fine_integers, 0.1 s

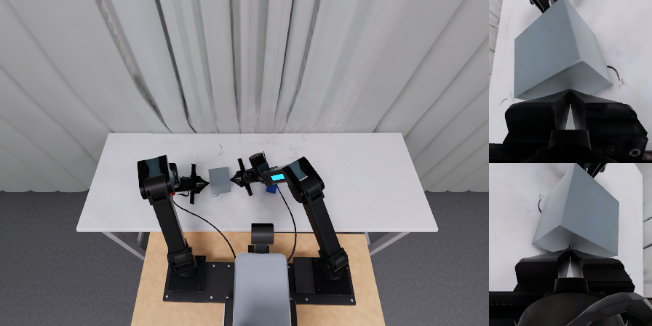R 397 116 52, 18 77 -62, 74 30 60, 0. L 375 227 55, 40 -68 -61, -81 5 -58, 0. Camera -185 43 1132, 53 1 -85, 2 -100 0
39747,11638,5229,-12065,-23620,-12567,0,37490,22730,5512,16227,-22055,13352,0

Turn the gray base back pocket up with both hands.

39005,12915,8688,-9734,-23875,-14048,0,37534,21706,8582,14229,-22563,15254,0
